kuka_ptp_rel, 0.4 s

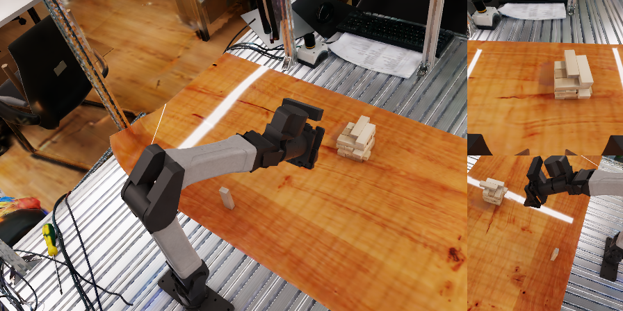R joints -11 89 59 -10 -13 -9, 416 -49 118, 78 7 -62, 8 -100 -2, 43. Camera -165 -516 1002, 41 53 -74, 63 -76 -19

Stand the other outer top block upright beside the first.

PTP_REL {A1 -5.21, A2 8.05, A3 -1.80, A4 20.65, A5 -6.40, A6 1.25}
GRIP(42.1)
